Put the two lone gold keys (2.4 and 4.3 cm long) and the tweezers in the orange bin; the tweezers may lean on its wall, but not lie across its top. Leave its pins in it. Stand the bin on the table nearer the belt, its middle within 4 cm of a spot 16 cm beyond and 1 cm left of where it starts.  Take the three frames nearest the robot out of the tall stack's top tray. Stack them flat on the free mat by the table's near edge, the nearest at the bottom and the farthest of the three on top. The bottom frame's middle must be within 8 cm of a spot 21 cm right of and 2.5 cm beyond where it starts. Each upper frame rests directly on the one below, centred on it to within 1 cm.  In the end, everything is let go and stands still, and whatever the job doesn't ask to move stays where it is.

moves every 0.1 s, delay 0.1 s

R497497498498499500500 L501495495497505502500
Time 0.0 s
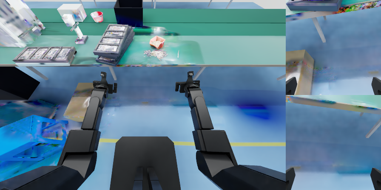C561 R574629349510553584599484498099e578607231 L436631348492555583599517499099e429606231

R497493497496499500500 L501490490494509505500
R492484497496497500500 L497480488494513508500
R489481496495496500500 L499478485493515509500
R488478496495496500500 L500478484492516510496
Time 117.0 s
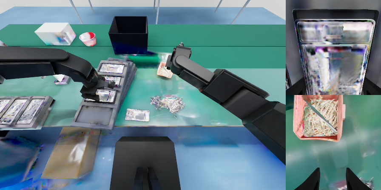C561 R547606351512591539595501469034e594569286 L443606306500600498491498400073e384518278

L499477502
L500488502
L500494500
L500494500
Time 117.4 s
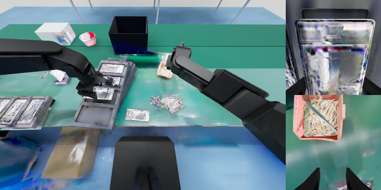C561 R547606351512591539595501469034e594569286 L442601306500600498491498400073e383515276

L500494500
L500494501
L500495502
L501497501
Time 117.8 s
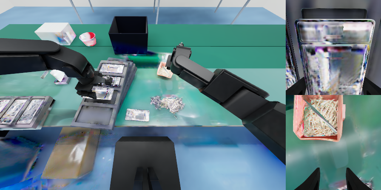C561 R547606351512591539595501469034e594569286 L442600306500600499491499400073e383515276

hold
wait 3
L514500496
L528500491
L526501489499503500490
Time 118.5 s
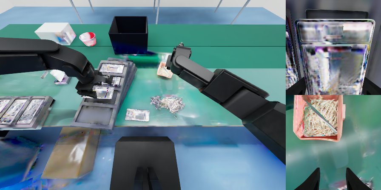C561 R547606351512591539595501469034e594569286 L444599306500600500495500400073e383514276

L532501487499505499490
L534503487
L540504483498504500490
L542504481497505500490
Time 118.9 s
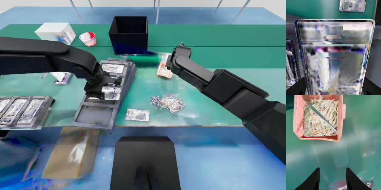C561 R547606351512591539595501469034e594569286 L454598303499600501495501400073e388515281

L541504482498504499490
L539504482499503499490
L539505480498504499490
L540504480498504499490
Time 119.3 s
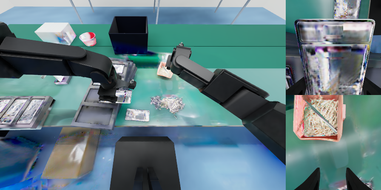C561 R547606351512591539595501469034e594569286 L468598299499600501494501400073e397518290

L539505482498504499490
L538512482498504499490e539508525
L536519483498503500490e542511524
L529523481498504502490
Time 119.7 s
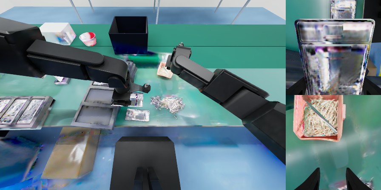C561 R547606351512591539595501469034e594569286 L482599294501600501493501400073e408522298

L521530486498502501490
L512541487497502502490
L508543491497501502490e522527507
L506542495
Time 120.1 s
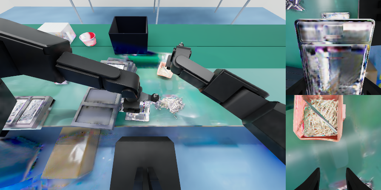C561 R547606351512591539595501469034e594569286 L490609290501600500490500400073e418529303

L501543497
L499545495
L499544494498500503490e506538494
L501539495e505537493
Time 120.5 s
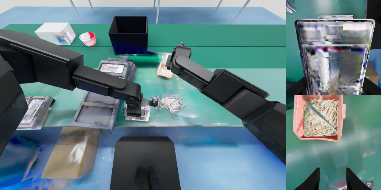C561 R547606351512591539595501469034e594569286 L490623290501600500490500401073e422538303

L503534495
L503526500
L503518500
L503517496e503518495
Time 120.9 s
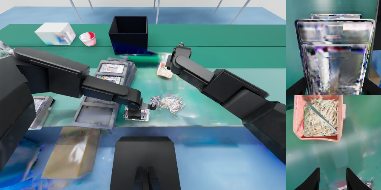C561 R547606351512591539595501469034e594569286 L490633290500600500492500400073e422547301

L503519493e502521494
L503518493
L502514499
L503512500
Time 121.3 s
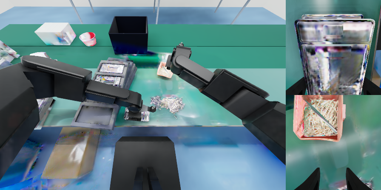C561 R547606351512591539595501469034e594569286 L490638289499600499491499400073e422551300

L503513497
L504514495
L504513494e503514495
L504510494e503513496
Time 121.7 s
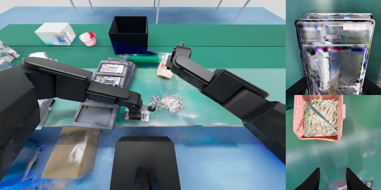C561 R547606351512591539595501469034e594569286 L490640290500600500491500400073e422553299

L505507494
L503505498
L503504498
L503504496
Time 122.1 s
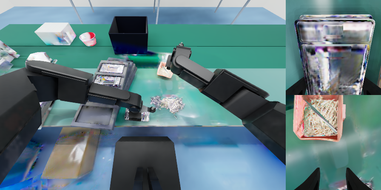C561 R547606351512591539595501469034e594569286 L490642290500600499491499400073e422555298

L503503496
L502502498
hold
hold
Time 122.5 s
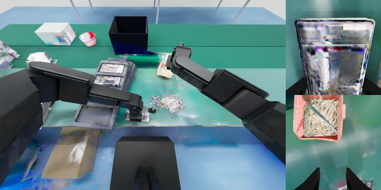C561 R547606351512591539595501469034e594569286 L491642289500600499490499400073e423555298

L501501500500500500518
L500501500500500500518
L500500500500500500513
hold
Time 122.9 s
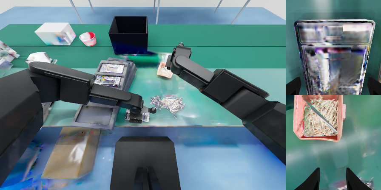C561 R547606351512591539595501469034e594569286 L491643289500600499490499400088e423556298

hold
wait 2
L499488500
L499477499
L500457501
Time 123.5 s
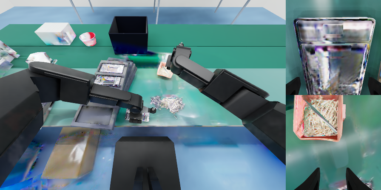C561 R547606351512591539595501469034e594569286 L491641288498600498490498400089e423554299

L497442507
L493436513503500498500
L491437512502501498500
L487439512
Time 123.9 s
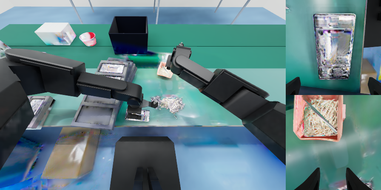C561 R547606351512591539595501469034e594569286 L490621290498600497490497400089e418544300

L486440515503500499500
L477448523e476444494
L470455530e474442489
L462474535503498502487
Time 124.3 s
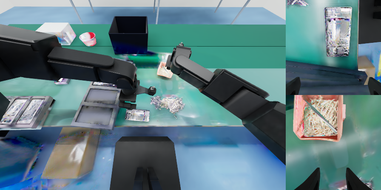C561 R547606351512591539595501469034e594569286 L485599296501600497488498401089e410527299

L464492531501497501487
L466502528500497502494
L475501521501496502500e491484493
L475498523501496501500e492482493
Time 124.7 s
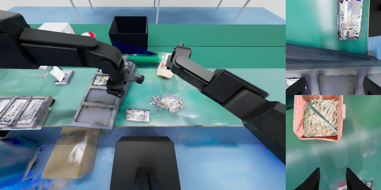C561 R547606351512591539595501469034e594569286 L474595305501600498488498401076e402517294

L470498525
L463500531501496502500
L471500524501495502500
L473499523501496502500
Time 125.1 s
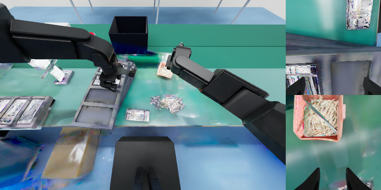C561 R547606351512591539595501469034e594569286 L467595313502600498487498401076e400514292

L471499524
L463499531502496502500
L471498524502496502500
L472500522501496501500
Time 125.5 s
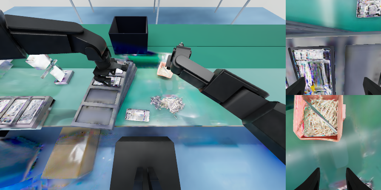C561 R547606351512591539595501469034e594569286 L457595322501600498488498401076e398512290

L473502522
L469503525501496502500
L473502521501496502500
L482501513501497501500
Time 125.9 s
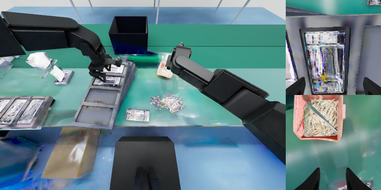C561 R547606351512591539595501469034e594569286 L450596330501600499488499401076e397512290

L488506507
L492510502
L493513500
L494512500
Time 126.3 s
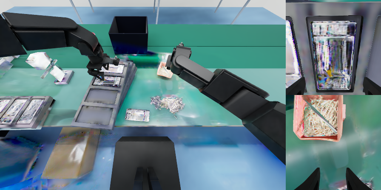C561 R547606351512591539595501469034e594569286 L447598333500600500489500401076e397513290

L495509501
L496508501
L497508501
L497508501
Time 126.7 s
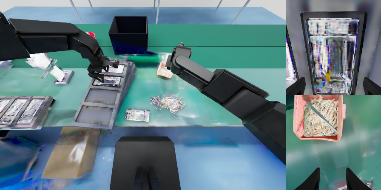C561 R547606351512591539595501469034e594569286 L445602333500600500489500401076e397515290

L498505501e499508499
L500502501e499506499
hold
L498499501
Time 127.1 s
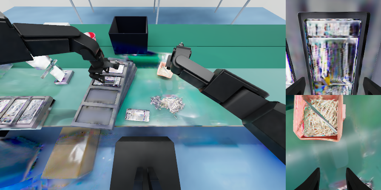C561 R547606351512591539595501469034e594569286 L446604333501600499490499401076e397517290

L498499501
L498499501
L498500501
L498500501
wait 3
L500504500
L500508500
L500511499
L500510498
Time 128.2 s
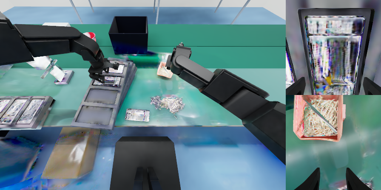C561 R547606351512591539595501469034e594569286 L445605333500600500490500401076e397518290

L502508499
L503508500
L503507499
L504506499
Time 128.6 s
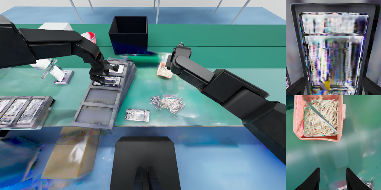C561 R547606351512591539595501469034e594569286 L444608333500600500490500400076e397520290

L504504500
L504503500
L504502500
L504502500
